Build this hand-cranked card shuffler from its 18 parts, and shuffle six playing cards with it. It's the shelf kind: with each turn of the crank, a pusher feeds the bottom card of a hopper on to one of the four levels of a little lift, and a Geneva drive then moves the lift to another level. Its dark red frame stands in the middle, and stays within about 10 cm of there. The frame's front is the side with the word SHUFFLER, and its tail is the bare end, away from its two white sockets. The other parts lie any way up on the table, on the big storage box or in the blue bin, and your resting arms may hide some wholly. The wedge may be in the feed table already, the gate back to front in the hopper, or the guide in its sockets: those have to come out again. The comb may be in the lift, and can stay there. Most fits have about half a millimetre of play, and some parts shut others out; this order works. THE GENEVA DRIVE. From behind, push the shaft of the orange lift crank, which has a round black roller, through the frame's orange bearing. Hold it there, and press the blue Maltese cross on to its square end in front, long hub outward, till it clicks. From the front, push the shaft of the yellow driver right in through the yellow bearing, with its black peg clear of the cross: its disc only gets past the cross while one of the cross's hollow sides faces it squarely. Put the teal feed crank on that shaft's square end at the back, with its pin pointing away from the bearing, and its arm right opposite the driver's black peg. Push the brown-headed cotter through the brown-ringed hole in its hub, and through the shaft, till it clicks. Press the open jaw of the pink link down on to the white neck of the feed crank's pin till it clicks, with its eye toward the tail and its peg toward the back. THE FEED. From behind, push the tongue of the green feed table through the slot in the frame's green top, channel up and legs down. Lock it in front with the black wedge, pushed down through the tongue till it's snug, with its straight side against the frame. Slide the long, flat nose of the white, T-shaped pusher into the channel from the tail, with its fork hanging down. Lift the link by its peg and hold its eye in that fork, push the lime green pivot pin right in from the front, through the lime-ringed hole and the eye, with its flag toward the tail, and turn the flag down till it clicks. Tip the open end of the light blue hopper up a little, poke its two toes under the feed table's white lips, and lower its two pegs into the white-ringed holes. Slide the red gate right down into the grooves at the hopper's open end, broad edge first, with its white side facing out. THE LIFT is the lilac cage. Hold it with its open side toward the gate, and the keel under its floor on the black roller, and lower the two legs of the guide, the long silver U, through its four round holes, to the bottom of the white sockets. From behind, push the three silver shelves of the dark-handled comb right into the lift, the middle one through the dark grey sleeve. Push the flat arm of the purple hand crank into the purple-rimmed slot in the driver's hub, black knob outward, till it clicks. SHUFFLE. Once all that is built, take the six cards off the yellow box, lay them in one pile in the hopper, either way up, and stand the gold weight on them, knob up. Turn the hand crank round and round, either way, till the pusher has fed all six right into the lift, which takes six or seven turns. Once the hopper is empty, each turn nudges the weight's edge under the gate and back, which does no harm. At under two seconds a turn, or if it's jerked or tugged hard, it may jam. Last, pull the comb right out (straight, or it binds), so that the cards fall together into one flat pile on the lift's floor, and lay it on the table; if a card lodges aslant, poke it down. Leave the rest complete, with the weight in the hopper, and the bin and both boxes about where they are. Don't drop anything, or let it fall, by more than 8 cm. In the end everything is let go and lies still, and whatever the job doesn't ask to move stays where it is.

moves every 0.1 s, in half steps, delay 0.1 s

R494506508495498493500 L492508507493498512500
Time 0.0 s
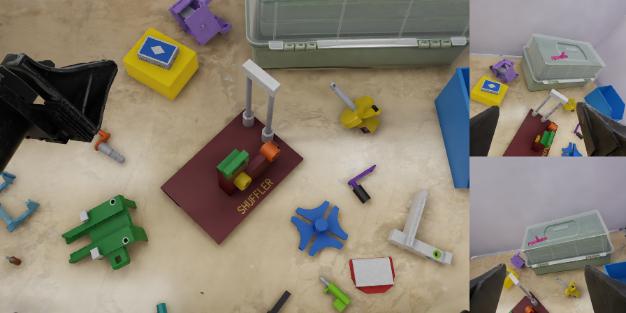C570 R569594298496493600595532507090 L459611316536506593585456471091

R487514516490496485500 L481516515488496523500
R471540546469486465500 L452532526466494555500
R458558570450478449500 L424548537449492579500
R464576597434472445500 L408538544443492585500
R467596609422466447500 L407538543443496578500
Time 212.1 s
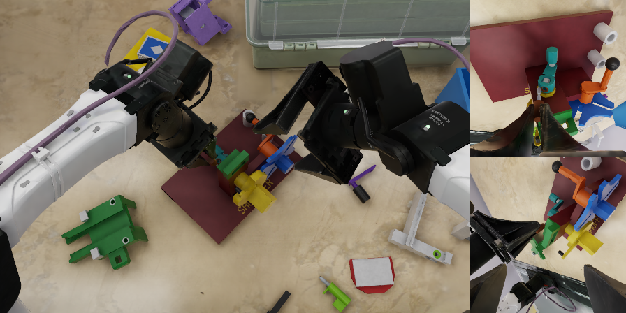C570 R517668315445573540565568466089 L488689319516597520567475570011

L509492514505498496490
L505494507
L501494503501498498490
L501496503
L503486506505498496490
L507480513508496493490
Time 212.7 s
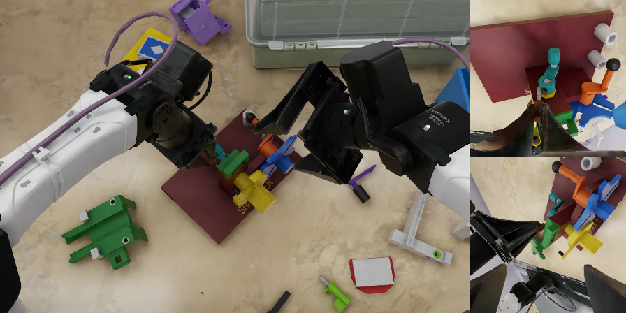C570 R517668315445573540565568466089 L488689319516597520567475570011

L507482513508496493490
L507482513507498495490
L509484514507498495490
L509486514508498493490
L509486514508498493490
L509488514507498495490
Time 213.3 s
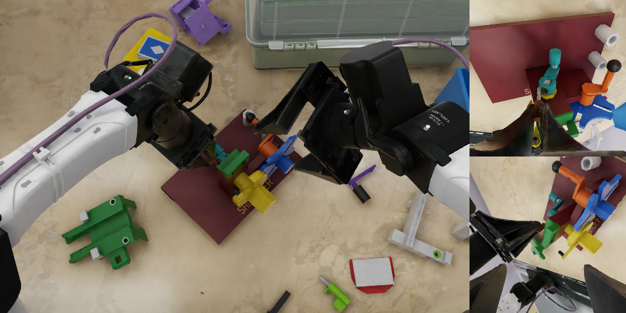C570 R517668315445573540565568466089 L488689318515597519566475571011

L509484514508500493490
L509482514508500493490
L509482514508500493490
L509482514508500493490
L509482514508500493490
L509482514507500495490
L509482514507500495490
L509482514507500495490
L503492504504500497490
L497502496499500502490
L497500494
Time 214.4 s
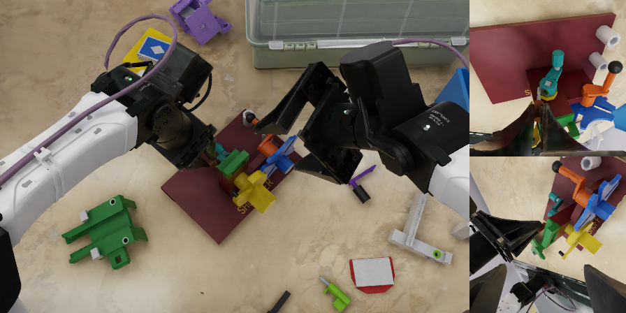C570 R517668315445573540565568466089 L488690318515597520566475571011

L495496493
L493484492
L490472488
L496464498514500482490
L501456507531500467490
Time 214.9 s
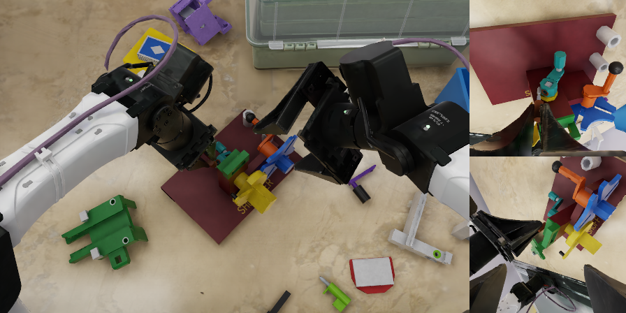C570 R517668315445573540565568466089 L488690318515597520566475571011

L499454506541500456490
L501452507544500451490
L495462504541500454490
L492474498537500456490
L488490489526502468490
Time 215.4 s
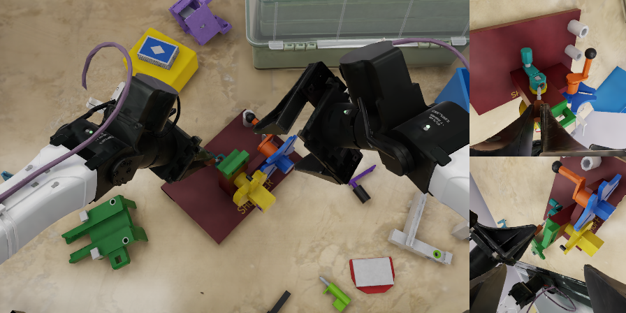C570 R517668315445573540565568466089 L487687318535583543556445562011

L485504481514502478490
L492506489505504487490
L496510491499504493490
L494510490494504499490
L492516485492504502490
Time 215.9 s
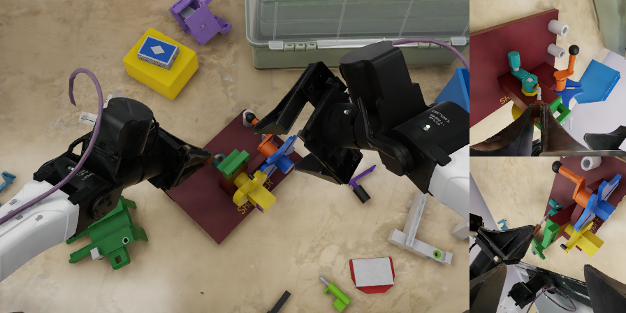C570 R517668315445573540565568466089 L487687319545571554546430554011

L488524480488504505490
L487528477486504506490
L486530475485504508490
L485532474484506509490
L485532474484506509490
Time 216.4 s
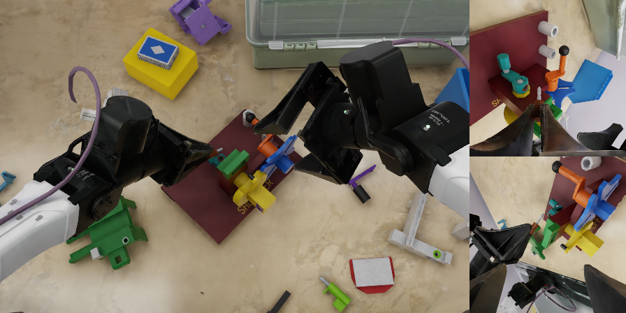C570 R517668315445573540565568466089 L488685320547569556545427552011

L485532474484506509490
L485530474484504509490
L484528475485504508490
L484526478486504509490
L489520483490502506490
L493514487493502505490
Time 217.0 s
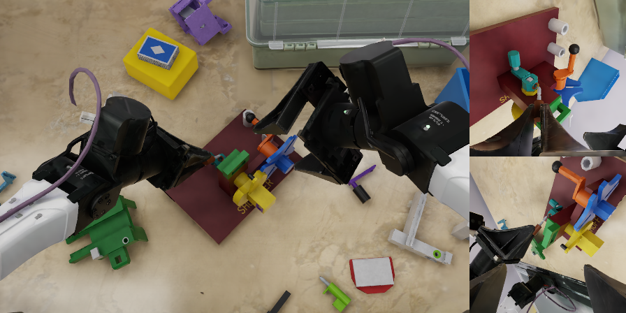C570 R517668315445573540565568466089 L487688318546572552547431555011

L498508492
hold
hold
L504496502
L503496504
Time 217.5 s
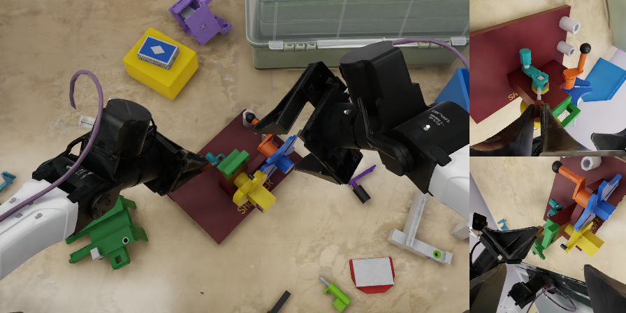C570 R517668315445573540565568466089 L486689317545575549549434557011

L503496504
L503496504
L503496504
L503494504
L503494504
L503496504
L503496504
L501496503
L501496503
L501494503
L501496503
L496494498
L495494493500500500490
L488488484496500503490
L483482477493500505490
L481482476482500517490
L483480482472500528490
L491476491469500533490
L490494488461500538490
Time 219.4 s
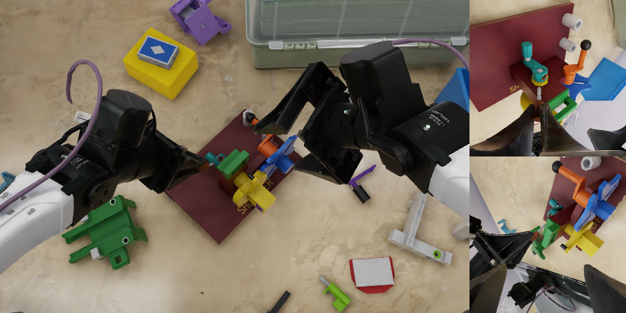C570 R517668315445573540565568466090 L485685317541580544551439561011

L490510476457502543490
L489512474456502544490
L490508476457502543490
L487504477460500542490
L485506476460500542490
